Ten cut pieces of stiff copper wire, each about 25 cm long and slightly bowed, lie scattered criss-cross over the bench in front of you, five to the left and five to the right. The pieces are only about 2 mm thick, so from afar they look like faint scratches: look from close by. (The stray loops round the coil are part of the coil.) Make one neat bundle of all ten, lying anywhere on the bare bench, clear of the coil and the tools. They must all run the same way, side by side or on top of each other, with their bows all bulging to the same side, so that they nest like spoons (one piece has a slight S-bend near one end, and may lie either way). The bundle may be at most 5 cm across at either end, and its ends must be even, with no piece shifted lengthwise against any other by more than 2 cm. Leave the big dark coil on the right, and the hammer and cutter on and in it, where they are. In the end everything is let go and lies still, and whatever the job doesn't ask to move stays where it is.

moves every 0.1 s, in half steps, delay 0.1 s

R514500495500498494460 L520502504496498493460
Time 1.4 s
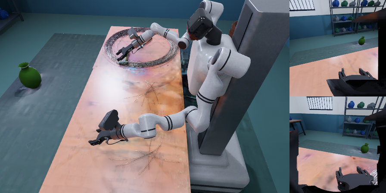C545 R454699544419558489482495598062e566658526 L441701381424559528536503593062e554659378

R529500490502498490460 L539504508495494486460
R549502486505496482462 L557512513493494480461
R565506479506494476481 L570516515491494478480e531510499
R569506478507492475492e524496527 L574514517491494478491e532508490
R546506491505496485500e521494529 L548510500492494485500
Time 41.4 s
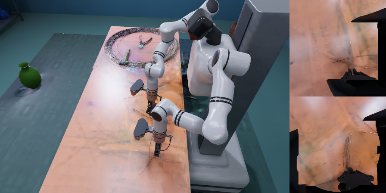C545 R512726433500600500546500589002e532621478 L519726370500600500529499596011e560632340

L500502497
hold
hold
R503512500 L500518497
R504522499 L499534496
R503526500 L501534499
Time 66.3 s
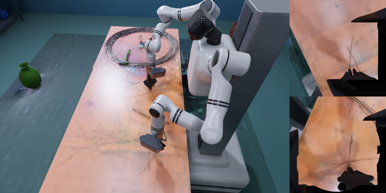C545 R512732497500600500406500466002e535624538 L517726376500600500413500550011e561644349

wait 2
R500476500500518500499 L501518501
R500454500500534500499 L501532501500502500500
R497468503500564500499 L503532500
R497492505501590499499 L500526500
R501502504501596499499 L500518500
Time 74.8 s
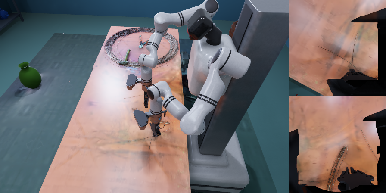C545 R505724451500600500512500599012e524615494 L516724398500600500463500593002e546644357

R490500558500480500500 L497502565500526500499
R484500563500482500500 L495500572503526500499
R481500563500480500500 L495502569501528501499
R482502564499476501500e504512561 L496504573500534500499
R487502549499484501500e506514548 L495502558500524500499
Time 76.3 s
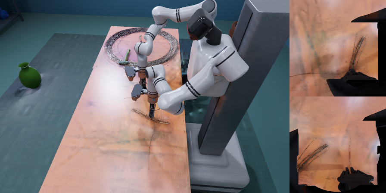C545 R500726481500600500466500594012e525618520 L513726430500600500525500597002e530645381

R495500512500492500500 L502502517500520500499
R495500512 L501502516500524500499
R495502510499496501500 L501500513500530500499
R497502505 L500500508501518499499
hold
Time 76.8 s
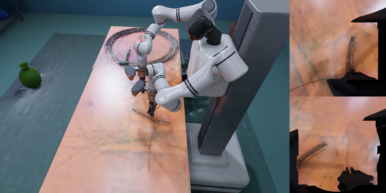C545 R499726483500600499461501592012e526618522 L514726433500600500545500589002e528643384

hold
hold
hold
R499514501 L500508500
R499530501501502501500 L499516499
R503534500 L499522499
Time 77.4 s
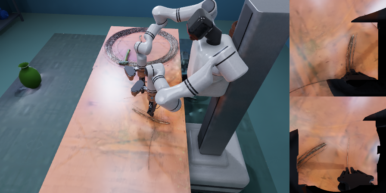C545 R498728484499600500461500592012e526619522 L513727433501600500545500589002e528643384

R504528496 L501524501
R503518497 L503518503
R503514497 L501512501
R500512497499500499495 L500506500
R500510500500500497495
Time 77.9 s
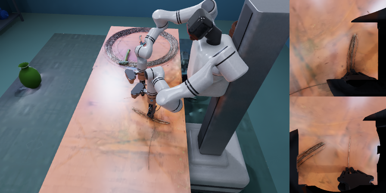C545 R499733483499600500461500592010e527623520 L513731433501600500545500589002e529644384

R501506499500500500492 L501502501500500503514
R504504496 L501502501500500503511e495494497
R503504497 L501500501500500500508e493492498
R503502497
R503502497
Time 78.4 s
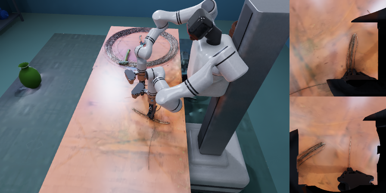C545 R498734484499600500461500592002e527623520 L513731433500600500545500589011e529644384

R503502497
R503498497 L501492499
R503496497 L500484500
R501494499e503506503 L500484500
R500492500 L500486500
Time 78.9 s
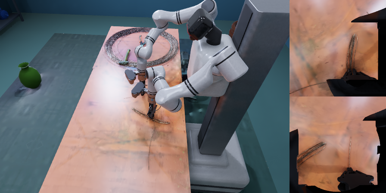C545 R499733483499600499461500592002e527623520 L513729433500600500545500589011e528643384

R503494503 L500486500
R501494501 L500486500
R500494503 L500486500
R500496500 L500492500
hold
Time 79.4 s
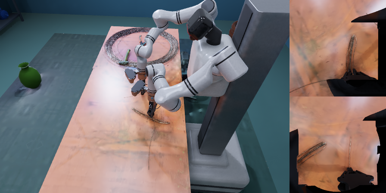C545 R499732483499600500461500592002e527623521 L513726433500600500545500589011e527642383

hold
hold
R502482496501504499500 L500498497500514500500
R502468490501506499500 L500496492500528500500
R503466476500510500500 L498496480500536500500
R506474471500516500500 L495496470500538500500
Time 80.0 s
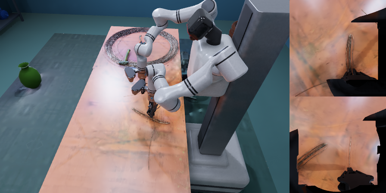C545 R499728482500600500464500593002e526621520 L514726432500600500558500582011e527641381

R509482457500524500500 L494496454500538500500
R514490447500530500500 L493494444500536500500
R518494433499530501500 L494494433500534500500
R518496430500530500500 L491496427500532500500
R514498447500520500500 L493498444499520499500
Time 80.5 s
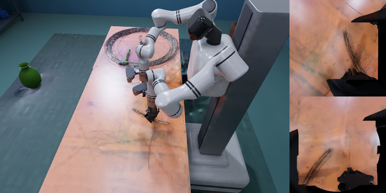C545 R502724470500600500491500600002e525620513 L512724420500600500583500556011e527636370

R516500446500518500500 L494498446499518501500
R516500440500524500500 L496500439500524500500e524488449
R519500429499522499500e509516441 L495502426499522499500
R521504430500524500500e513516437 L494504427500526500500
R521506433500528500500 L495504435500528500500
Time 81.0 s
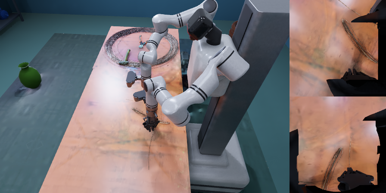C545 R505724455499600500514500599002e525622500 L511724404500600500593500536011e532631358

R518504446499520499500 L497504446499520501500
R514504458501518499500 L497502457500520500500
R513506464501518499500 L498504462500522500500
R515504465500514500500 L496504466500518500500
R510504475500512500500 L499504474500514500500
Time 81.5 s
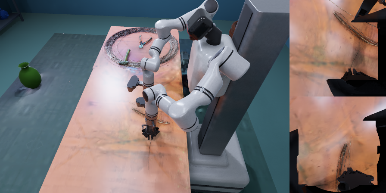C545 R508725443500600500533500594002e528623488 L510725393500600500599500514011e536626350

R505502479500510500500 L498502480500514500500
R507502481499508499500 L501502483499516499500
R508504482499508499500 L499502484499514499500
R507504483500508500500e504488480 L498502486500516500500
R505502485e502486482 L498502489501512501500
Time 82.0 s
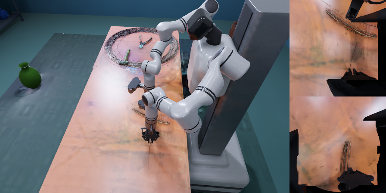C545 R509726439500600500542500591002e530624483 L510726388500600500600500499011e537624347

R504500483499504501500 L501502486500518500500
R503502489500506500500 L501502486500528500500
R505502493 L499502493500516500500
R504500496
R503500497
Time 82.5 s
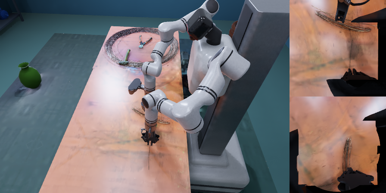C545 R510726436500600500545500589002e531622480 L509726385500600500599500483011e538623346

hold
hold
hold
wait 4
R501510501 L500516500
R503518500 L500530500500502500500
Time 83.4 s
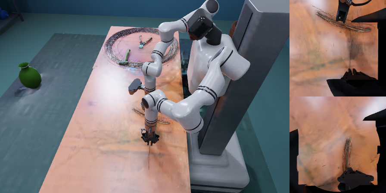C545 R510726436500600500545500589002e531622479 L509726385500600500599500484011e538623346

R501522499 L501532501
R500522500 L501526501
R500518500 L501518501
R501514499 L501514501
R500506497 L500510500500502500495
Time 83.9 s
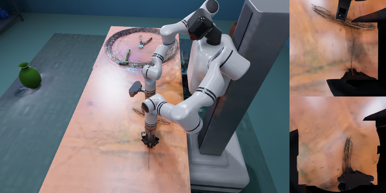C545 R510731436500600501545499589002e533624478 L509733386500600500599500483011e538626348

L500508500500502500495
R496500498499500501514 L499506499500500500491
R496500498499500501511 L497504500
R497500500500502500508 L496502501
R496500501 L494502500
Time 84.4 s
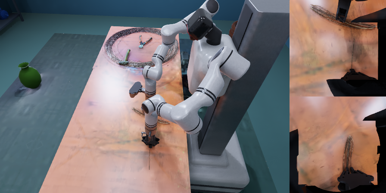C545 R510731436500600500545500589011e533624477 L510734386501600500598499482001e538627348

L494502500
L497502500
L497502500
R500492500e494498511 L494498500
R500484500e489494512 L494496500
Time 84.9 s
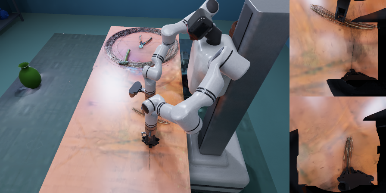C545 R510731436500600500545500589012e533623477 L510734386501600500598499483001e538627348

R498484504 L497494500
R496486504 L497492500
R497486503 L497492497
R497484503 L497492497
R497484503 L499492499
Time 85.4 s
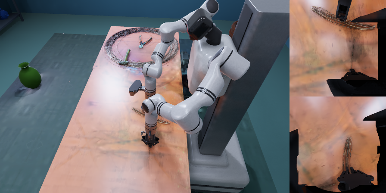C545 R511727436500600500545500589012e531622478 L510732386500600500598500482001e538626348

R497490503 L499494499
R499496501
hold
hold
hold
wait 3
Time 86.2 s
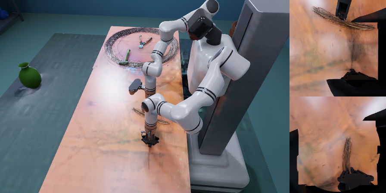C545 R510726436500600500545500589012e530620479 L509731386500600500598500482001e538626347

hold
R500486508500498500540 L500486506500486500499
R501470516500498500540 L501470510500472500499
R497470535499496501538 L500468521500468500499
R496476552500494503519 L501474528500464500499
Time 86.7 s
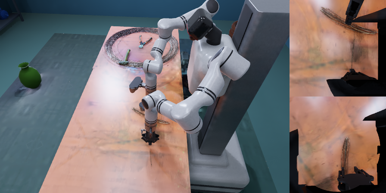C545 R512722438501600500544500590048e528618483 L510728387500600500600500497001e538625348

R497480565501494501508 L501486543500466500499
R496480568500492500500 L500494548500472500499
R497486559500494500500 L499496544500480500499
R495488561499492501500 L499498547500480500499
R501486564499490501500 L500498554500476500499
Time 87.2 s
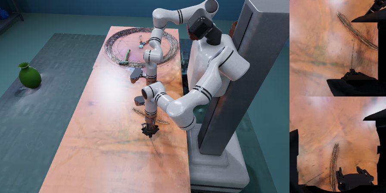C545 R512718453500600500537500593061e523612500 L510724397501600500597499525001e534628353

R499486574500490500500 L501498561501478501499
R498486572500488500500 L502498568501478501499
R499486574499486501500e509496578 L502500574500476500499
R500484572499486501500e513500580 L501502579500478500499e482536567
R503486575500490500500 L502502574500478500499e490534563
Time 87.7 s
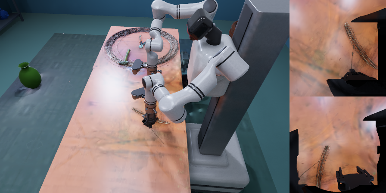C545 R513714470500600500525500597061e523608517 L510724412500600499588500547001e529633364

R502486574501490501500 L506506567501476499499
R502486574501490501500 L504506561500476500499
R501486569500490500500 L504506555500476500499
R502486562500494500500 L503504548501478501499
R503488551500496500500e526494550 L502504538501482501499
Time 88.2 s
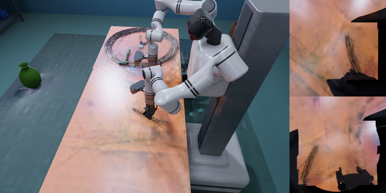C545 R514710488500600501514499599061e527605533 L510725427500600500575500567001e526639378

R502492536e521500538 L501504526500488500499
R503496530500498500500 L500502521500486500499
R501496526499496501500 L500502518500482500499
R500494521 L502502517500486500499
R499496517500498500500 L502502514500488500499
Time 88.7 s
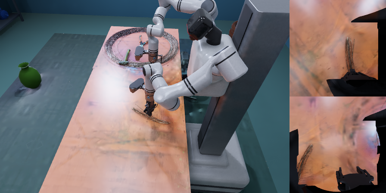C545 R515708497500600500511500599061e532603542 L510725433500600500564500577001e526641384

R501496513 L501502513500490500499
R501498510499498499500 L500502508500492500499
R499498511 L498502510500484500499
R501500513499498501500 L499502511500476500499
R499500511 L501502510500482500499
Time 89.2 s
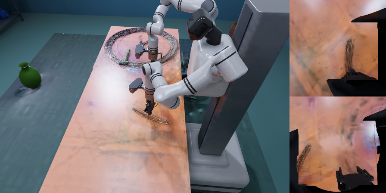C545 R515707501500600500509500600061e533602544 L510726436501600500553500585001e527642386

R500502506 L501502504500492500499
R500502500
hold
hold
L500510500
L501518501
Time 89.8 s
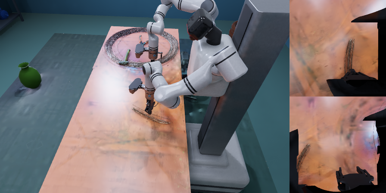C545 R515707502500600500509500600061e534601545 L510726436500600500548500588002e527643387

L501522501
L501522501
L500518500
L501512501
L501506501e493492498
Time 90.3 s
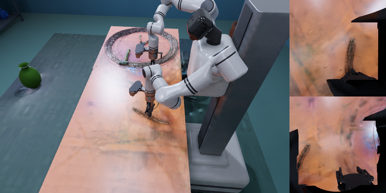C545 R515707502500600500509500600061e534601546 L510730436501600500547500588002e528644388

Le493492498
L496500498499500501514
L497500500499500501511
L497500500500500500508
hold
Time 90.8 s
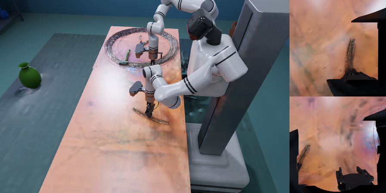C545 R515707502500600500509500600061e534601546 L510731436500600500548500588011e528643388

hold
hold
L500490500
L500480500
L500474500
L499472499
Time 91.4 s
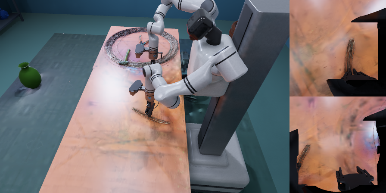C545 R515707502500600500509500600061e534601546 L511729437501600500548500588011e527642388

L499484499
L499494499
hold
hold
L513484491500506500540
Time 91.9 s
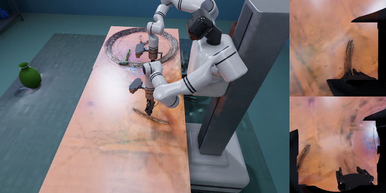C545 R515707502500600500509500600061e534601546 L511726437500600500548500588011e526641387

L525470483500512500540
L541476468500518500539
L553484458499522501520
L558488454497522500509
L534492469500514500500
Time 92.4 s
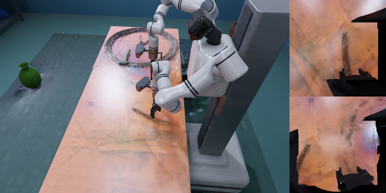C545 R515707502500600500509500600061e534601546 L522720430500600500562500578060e528641379

L534492469500514500500
L547490463499520501500
L556488458499524501500
L533492471500514500500
L528492472500512500500
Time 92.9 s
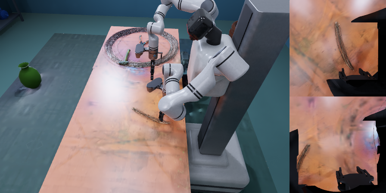C545 R515707502500600500509500600061e534601546 L533718423500600500573500568061e531641372

L537492472500516500500
L538492471500516500500
L525494477499512501500
L521494481499510501500
L518496487500508500500
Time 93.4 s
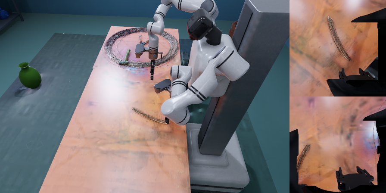C545 R515707502500600500509500600061e534601546 L541716417500600500581500558061e533641366

L509498489
L506498492499504501500
L509498492e512508495
L510498493500504500500e512508492
L512498495501506499500
